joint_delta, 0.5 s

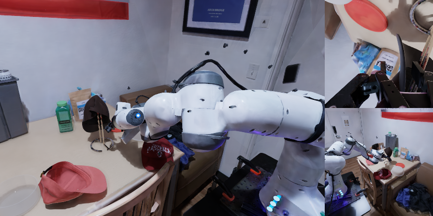R joints 61 83 -59 -90 -18 196 61, 793 246 155, 85 -9 -52, -15 90 -41, 43. Camera -54 625 691, 68 -59 -43, -63 -77 7

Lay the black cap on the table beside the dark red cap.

R458525515573500472494460
